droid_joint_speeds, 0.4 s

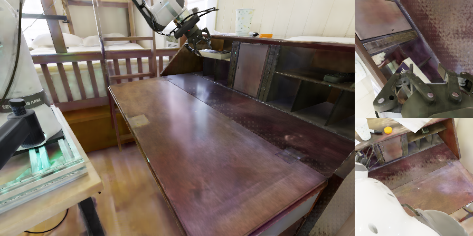R joints 1 30 1 -96 -53 148 7, 784 -28 175, 49 -40 -77, -42 66 -62, 62. Camera 35 -673 296, 57 67 -47, 76 -65 0

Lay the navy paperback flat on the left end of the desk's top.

[0.65, 0.22, -0.44, 0.12, -0.69, -0.40, 0.75, 0.30]
